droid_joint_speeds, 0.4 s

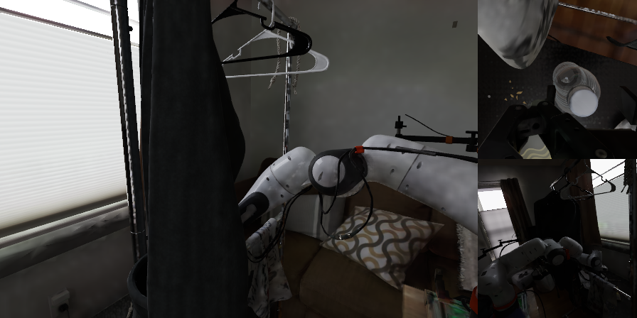R joints -7 71 18 -66 -23 123 0, 684 58 197, -18 -5 -98, -26 96 0, 63. Camera 192 588 838, 59 -79 -19, -80 -60 0

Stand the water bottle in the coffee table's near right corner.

[0.00, 0.00, 0.00, 0.00, 0.00, 0.00, 0.00, 0.26]
